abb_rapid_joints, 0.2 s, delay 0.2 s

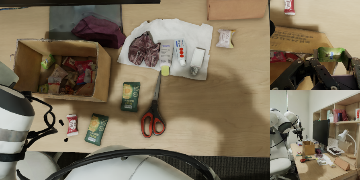R joints 9 61 57 -63 -55 114 65, 631 524 190, 19 13 -97, 3 99 13, 47. Camera 469 132 868, 19 12 -97, -14 -98 -15
MoveAbsJ [9.1,61.4,57.1,-62.6,-54.9,114.0,64.6], vmax, fine, tool0;
g_MoveTo 46.7;

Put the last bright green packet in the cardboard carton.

MoveAbsJ [5.2,61.3,56.9,-62.9,-55.5,117.9,62.2], vmax, fine, tool0;
g_MoveTo 47.4;
